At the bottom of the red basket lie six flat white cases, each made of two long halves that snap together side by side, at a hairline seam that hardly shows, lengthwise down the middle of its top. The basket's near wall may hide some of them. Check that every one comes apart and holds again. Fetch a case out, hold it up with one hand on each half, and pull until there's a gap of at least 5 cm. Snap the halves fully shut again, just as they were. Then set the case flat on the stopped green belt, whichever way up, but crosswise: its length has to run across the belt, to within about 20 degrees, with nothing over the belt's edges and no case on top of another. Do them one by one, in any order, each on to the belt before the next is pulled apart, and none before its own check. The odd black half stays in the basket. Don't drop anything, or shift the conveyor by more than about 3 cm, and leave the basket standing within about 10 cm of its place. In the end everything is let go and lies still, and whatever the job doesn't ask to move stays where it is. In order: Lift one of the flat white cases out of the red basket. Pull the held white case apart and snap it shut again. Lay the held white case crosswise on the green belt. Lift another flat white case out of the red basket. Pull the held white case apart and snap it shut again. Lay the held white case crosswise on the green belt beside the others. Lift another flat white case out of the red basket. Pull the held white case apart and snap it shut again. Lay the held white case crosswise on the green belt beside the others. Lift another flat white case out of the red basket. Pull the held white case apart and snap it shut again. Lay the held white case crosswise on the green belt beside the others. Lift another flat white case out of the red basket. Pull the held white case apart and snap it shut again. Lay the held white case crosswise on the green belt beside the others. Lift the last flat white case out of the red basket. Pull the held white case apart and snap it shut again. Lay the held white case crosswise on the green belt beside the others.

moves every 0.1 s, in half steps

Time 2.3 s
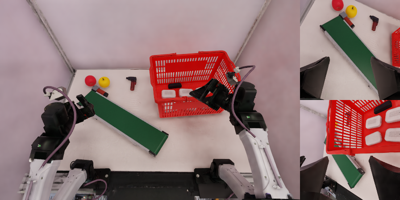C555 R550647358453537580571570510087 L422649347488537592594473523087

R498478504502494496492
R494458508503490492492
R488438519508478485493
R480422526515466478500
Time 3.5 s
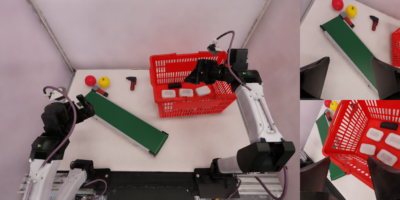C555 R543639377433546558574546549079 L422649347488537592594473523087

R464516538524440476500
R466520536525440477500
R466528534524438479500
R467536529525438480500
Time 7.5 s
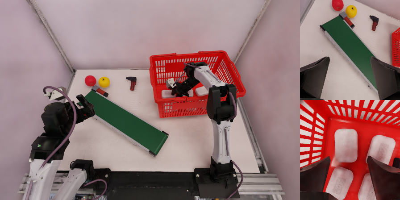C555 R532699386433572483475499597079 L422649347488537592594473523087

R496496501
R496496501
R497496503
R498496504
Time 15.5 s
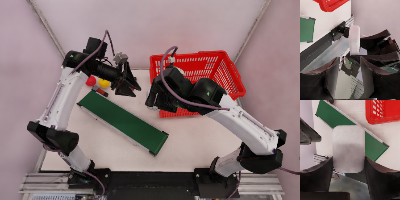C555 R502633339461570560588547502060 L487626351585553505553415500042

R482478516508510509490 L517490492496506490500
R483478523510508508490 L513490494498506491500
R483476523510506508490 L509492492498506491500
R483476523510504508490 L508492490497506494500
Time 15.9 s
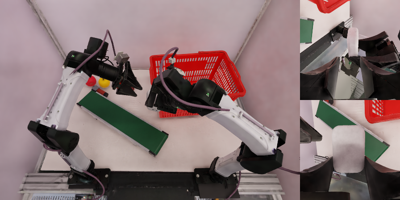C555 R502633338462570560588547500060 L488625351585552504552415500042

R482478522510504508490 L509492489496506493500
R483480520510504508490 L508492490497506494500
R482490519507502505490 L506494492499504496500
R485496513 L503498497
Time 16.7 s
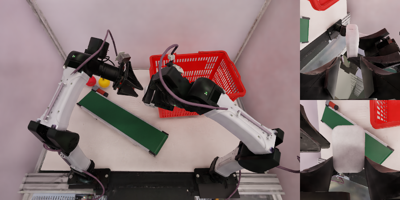C555 R499631341461566564586550501060 L489624350587549502549413499042

hold
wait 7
L513504499
L526508496497500503500
L538512495
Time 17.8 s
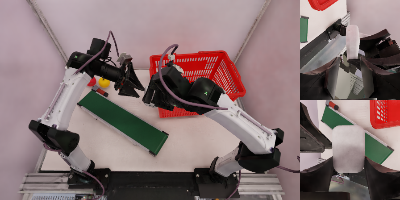C555 R499631341461566564586550501060 L491625349587549500549413500042

L543512497
L538518506
L533516510503494503500
L519508512506492503500
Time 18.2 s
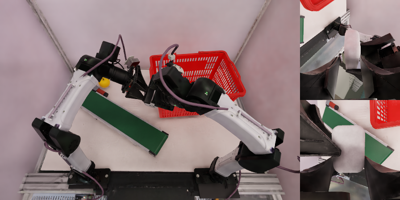C555 R499630341461566564586551501060 L498628348587550497550413502042

L509500510507494502500
L501496510507494502500
L498496507506494500500
L497496506504496502500
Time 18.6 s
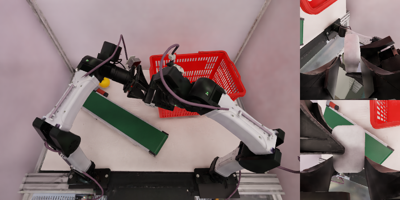C555 R499630341461566564586551501060 L499628349587550498550413502042

L498498504504496502500
L496494501506496500460
L497492500506498500460
L496494498504498502471
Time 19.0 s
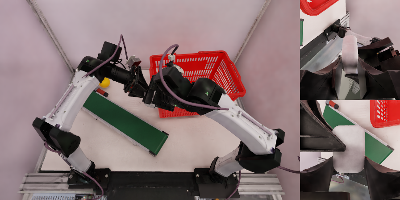C555 R499631341460567563586550501060 L499628349587549499549413502027

L494498500504498502473
L494498500504498502473
L494496500504498502473
R501502504500502500528 L496498498
R501502504500502500528
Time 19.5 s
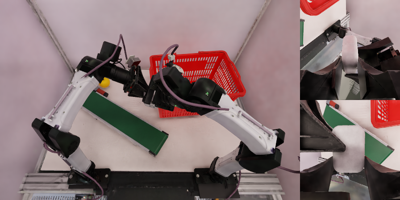C555 R499630341460566563586551502072 L499628349586550501550414501027

R500502503500502500526
R500502500 L500496494
R500502500 L503496492497504497490
L503494492497504497490
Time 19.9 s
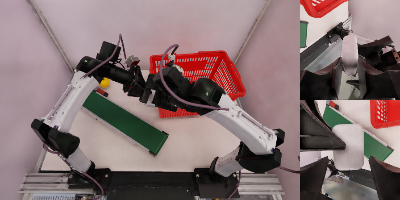C555 R499630341460566564586550502086 L498629350585552503552414500027

L503494492497504497490
R506492492497498500500 L473486494498504489490
R514482482497496500500 L445476493498504483490
R515478478497494500500 L439474493500504482490
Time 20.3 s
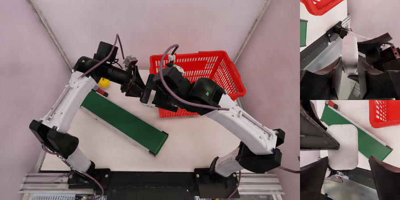C555 R499630340460566563586551502087 L495627350587549502549413501027

R521462473495484512500 L460482488500504479490
R541462468491478517500 L484496482500506476490
R553468469488472522500 L498506483500504476490
R547470468487466530500 L508498490503504473490
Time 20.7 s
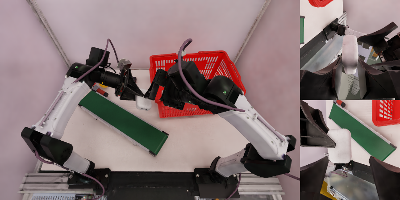C555 R505624338450563560580560504087 L491629346591542501542409502027

R517484468487458539500 L514488498504502472490
R491494475486452545500 L517486501504502472490
R477498483486450547500 L515488502503502473490
R471490486490450552500 L517488501504502475490
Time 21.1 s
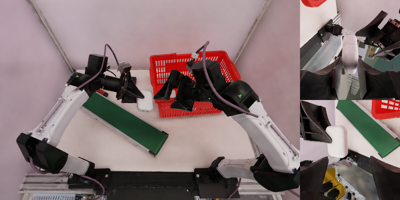C555 R511626338434558547568573505087 L492630345594533502533406501027

R467484487493450555500 L516488499504504475490
R468480486494450559500 L514488498504504475490
R470480487495450561500 L514488498503504476490
R471480489494452562500 L516488497503504476490
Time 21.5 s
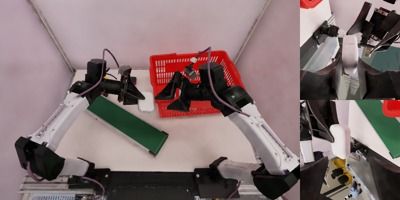C555 R509630339417545533549587507087 L493631344597525502524403501027

R469480490494454562500 L516488497503504476490
R469478490492454563500 L516488494505504476490
R469476490494456562500 L517488492505504476490
R472476490494460559500 L517486492505502476490
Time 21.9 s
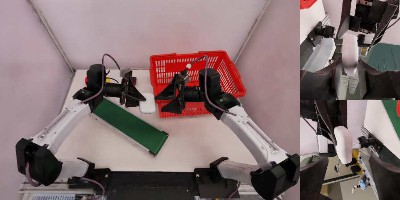C555 R506633340404523518524597503087 L494632343599516502516401502027

R478472490499466544500 L514484495505502479490
R481474493500472535485 L513484496505502482490
R483474493501476528485 L511484498505500482490
R485486492499478525489 L510488496504500483490
